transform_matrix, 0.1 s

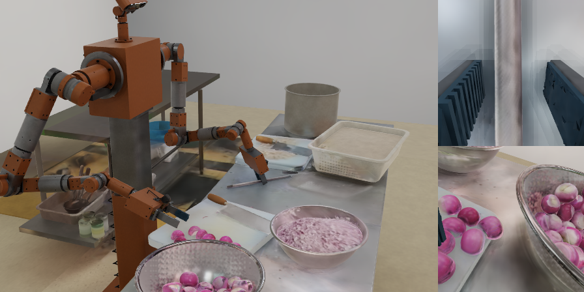R 388 -389 171, 94 0 -34, 10 -96 27, 88. L 457 342 16, 28 25 -93, 67 -74 0, 37. Camera 988 -1677 933, -32 88 -34, 94 34 0
right matrix: 0.330 0.099 0.939 0.388 0.286 -0.958 0.000 -0.389 0.900 0.269 -0.344 0.171; gripper: 0.088
left matrix: 0.683 0.675 0.279 0.457 0.626 -0.738 0.251 0.342 0.376 0.004 -0.927 0.016; gripper: 0.037

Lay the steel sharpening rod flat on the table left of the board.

right matrix: 0.328 0.099 0.940 0.389 0.289 -0.957 0.000 -0.390 0.899 0.272 -0.342 0.173
left matrix: 0.683 0.676 0.278 0.457 0.627 -0.737 0.251 0.342 0.375 0.003 -0.927 0.017; gripper: 0.000
